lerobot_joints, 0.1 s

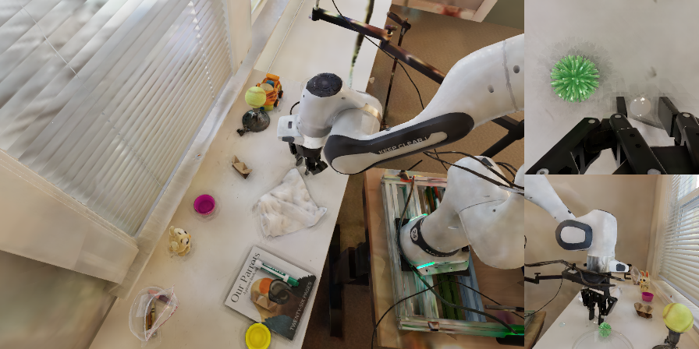R joints 7 -15 -30 -148 -10 135 -58, 390 -164 17, -1 1 -100, -69 72 1, 37. Camera 486 267 799, 3 -45 -89, -100 -8 1
{"j1.pos": 7.1, "j2.pos": -15.0, "j3.pos": -30.4, "j4.pos": -148.3, "j5.pos": -10.3, "j6.pos": 135.1, "j7.pos": -58.2, "grip.pos": 42}

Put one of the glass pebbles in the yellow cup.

{"j1.pos": 6.5, "j2.pos": -15.2, "j3.pos": -30.1, "j4.pos": -148.7, "j5.pos": -11.0, "j6.pos": 135.4, "j7.pos": -57.6, "grip.pos": 43}
